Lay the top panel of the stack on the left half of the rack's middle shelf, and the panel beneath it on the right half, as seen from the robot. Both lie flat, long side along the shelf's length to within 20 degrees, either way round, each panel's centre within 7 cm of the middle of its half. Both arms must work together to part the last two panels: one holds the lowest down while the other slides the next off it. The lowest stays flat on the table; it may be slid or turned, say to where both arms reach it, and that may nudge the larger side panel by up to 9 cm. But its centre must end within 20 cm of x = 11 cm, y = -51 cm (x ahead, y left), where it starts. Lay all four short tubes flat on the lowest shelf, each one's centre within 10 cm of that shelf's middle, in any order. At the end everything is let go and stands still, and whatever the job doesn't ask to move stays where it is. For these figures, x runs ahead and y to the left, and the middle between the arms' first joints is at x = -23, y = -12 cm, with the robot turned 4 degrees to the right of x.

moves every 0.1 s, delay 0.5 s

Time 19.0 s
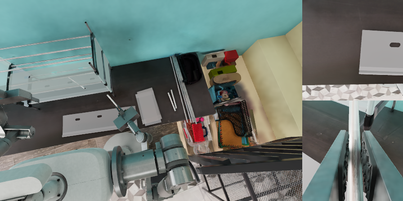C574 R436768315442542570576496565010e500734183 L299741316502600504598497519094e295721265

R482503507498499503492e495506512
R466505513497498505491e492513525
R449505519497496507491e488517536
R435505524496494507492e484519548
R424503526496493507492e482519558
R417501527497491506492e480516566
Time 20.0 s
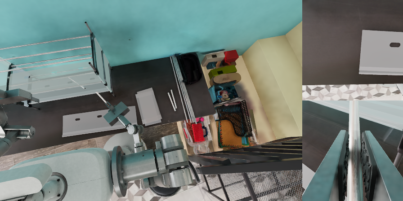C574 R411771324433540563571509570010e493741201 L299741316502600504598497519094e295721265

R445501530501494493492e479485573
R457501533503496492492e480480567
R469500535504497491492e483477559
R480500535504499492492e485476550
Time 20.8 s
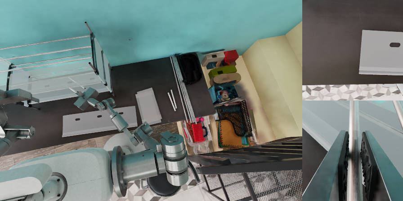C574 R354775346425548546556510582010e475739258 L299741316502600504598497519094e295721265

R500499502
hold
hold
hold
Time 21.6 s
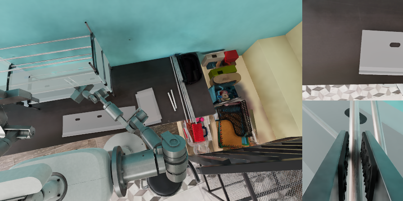C574 R349774358430553549557500582010e470730275 L299741316502600504598497519094e295721265

R500508500e505500508
R500505500e506500509
R501503501
R501502501500499500514
R500501500500500500512
hold
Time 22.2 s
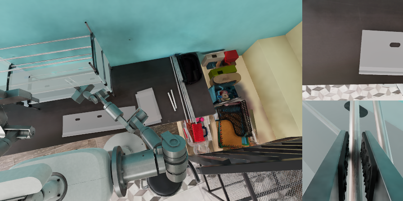C574 R349777358430553549557500582010e470730275 L299741316502600504598497519094e295721265

hold
hold
hold
R502494499
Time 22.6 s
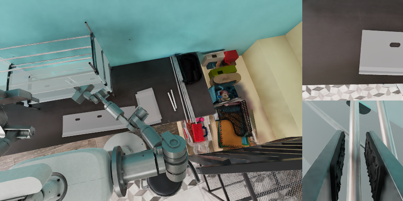C574 R349778358430553548557500582019e472730277 L299741316502600504598497519094e295721265

R504489497
R504491498
R506493497499500500506
R507492495499500500506e513506504
R505496497e510504505
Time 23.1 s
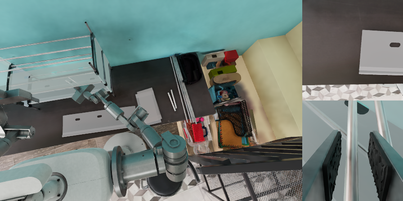C574 R349778358430553549557499582022e472730277 L299741316502600504598497519094e295721265

R503500500
hold
hold
hold
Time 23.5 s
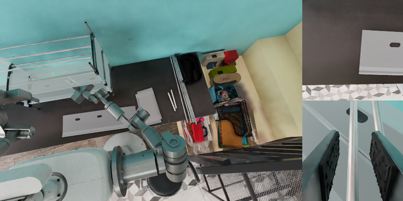C574 R351773357430553548557500582027e474732277 L299741316502600504598497519094e295721265

hold
R500500495499500502500e502503496
R501499482494499505500e504509485
R505498467487500510500e507517470
R513495459482501514500e510522455
R525491459481502517500e513524443
R541486465482504520500e516522433
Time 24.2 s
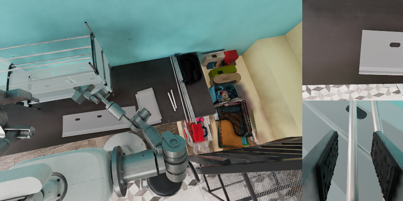C574 R352772356430552548557501582028e476734275 L299741316502600504598497519094e295721265

R559486474485507520500e518518428
R575489482488509518500e519512427
R586493486492510515500e519506430
R589496488495511511500e518500435
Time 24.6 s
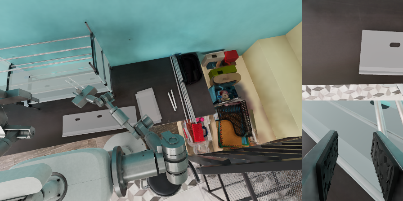C574 R356770343422549539555524580028e480740263 L299741316502600504598497519094e295721265

R583497488498510507500e516497445
R566499489500508504500e513495458
R540500492501505502500e508496475
R515501496e503498490
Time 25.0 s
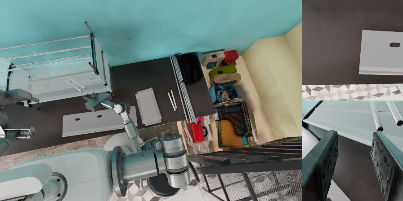C574 R382763333414533539551553568028e487746235 L299741316502600504598497519094e295721265

R503501499
hold
hold
hold
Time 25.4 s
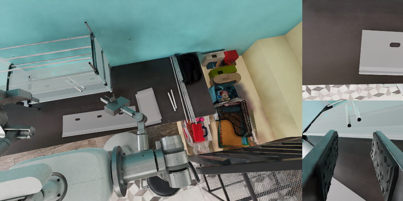C574 R412762329417526549554559560028e493746214 L299741316502600504598497519094e295721265

R513508506500502498500e503501500
R548528518501507494500e511502498
R596551530502514488500e522503495
R640567533503519482500e533504492
R592541518502512488500e522502495
R608539511502513486500e524501494
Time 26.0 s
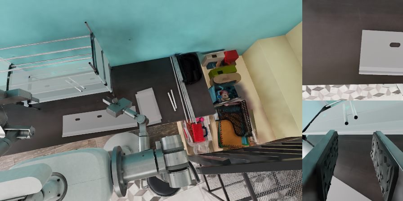C574 R415763329417526550555559560028e495745211 L299741316502600504598497519094e295721265

R663549508503518477500e536501491
R618533503501513484500e527501494
R611522494501512485500e525499494
R643520487502514479500e531498492
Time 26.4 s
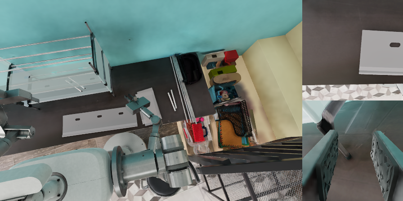C574 R460785341436539567576543548028e505747210 L299741316502600504598497519094e295721265

R643513482502514479500e532497492
R585504485501508487500e519498495
R532501493500503496500e507499498
R506500499
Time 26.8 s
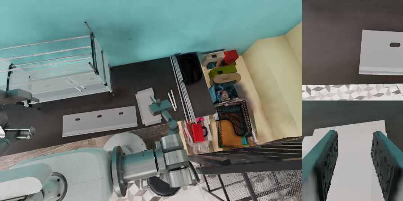C574 R506797343459548578591523534028e515747207 L299741316502600504598497519094e295721265

hold
hold
hold
R499506502500500500493
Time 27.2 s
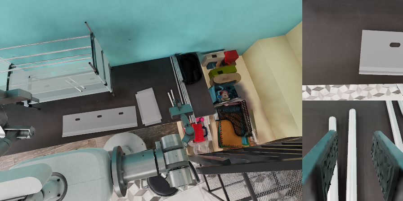C574 R550801338483553583598500520028e524746205 L299741316502600504598497519094e295721265

R499511505500500500493
R498512506
R498512507
R498512507
R498511506
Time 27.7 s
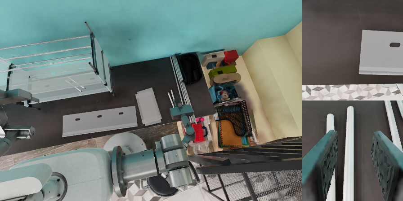C574 R551802338483553583598500521026e524746205 L299741316502600504598497519094e295721265

R498510505
R499506504
R500504502
R500505500
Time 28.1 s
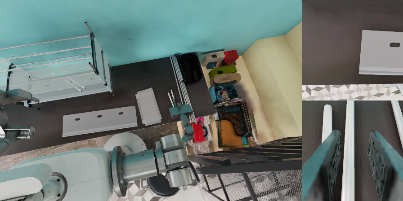C574 R550807340483553583598500521022e524747208 L299741316502600504598497519094e295721265

R500503500500500500478
R500500501500500500478
R500500500500500500491
R500500500500500500491
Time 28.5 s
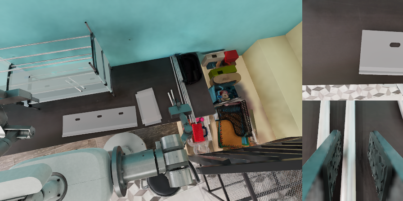C574 R550811341483553583598500520022e523748211 L299741316502600504598497519094e295721265

R500500500500500500491
R500494500
R500488500
R500486500
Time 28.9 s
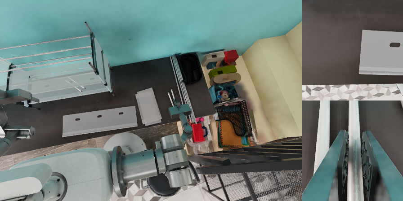C574 R550812341483553583598500521010e523748211 L299741316502600504598497519094e295721265

R500486500
R499486500
R499487500
R500493500
hold
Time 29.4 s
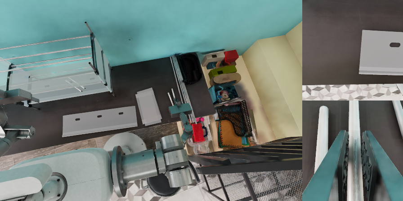C574 R550808342483552583598500520010e523748211 L299741316502600504598497519094e295721265

hold
hold
hold
R481499501500498502491e495500499
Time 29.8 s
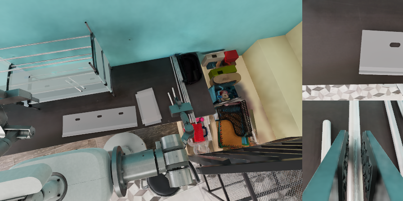C574 R550803343483552583598500520010e524747209 L299741316502600504598497519094e295721265

R433494504499491508491e485500499
R374485502497484516491e473500499
R332471493495478521491e463499498
R394479492497485513491e476499499
R391470484497484513491e475498499
R351449468495479518491e466496498
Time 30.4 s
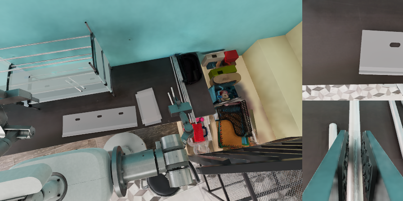C574 R543802343479552583597503523010e522747209 L299741316502600504598497519094e295721265

R397463475497485512491e475496498
R419464473497487509491e479497500
R410456465496485510491e478496500
R429463470497487508491e482496500
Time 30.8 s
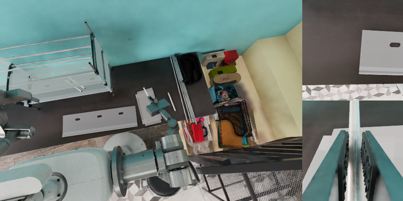C574 R490793340448548570585527545010e511747209 L299741316502600504598497519094e295721265

R475486488499495503491e493499501
R496497498
hold
hold
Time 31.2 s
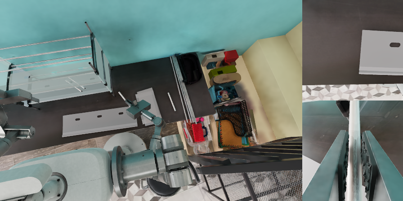C574 R444776326425540552566545560010e502745207 L299741316502600504598497519094e295721265

hold
R493500503e498501503
R475500508498499501491e494502513
R450499513496497503491e488505527
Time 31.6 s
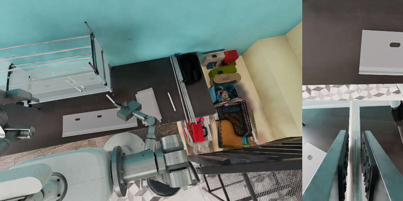C574 R432769321419537545559549564010e497745208 L299741316502600504598497519094e295721265

R426497517496495503492e483505539
R409496518497493500492e480504550
R398495515498492497491e477501558
R396496511501491494492e475496564
R400500508505492491492e475491566
R412504511509493488492e475485567
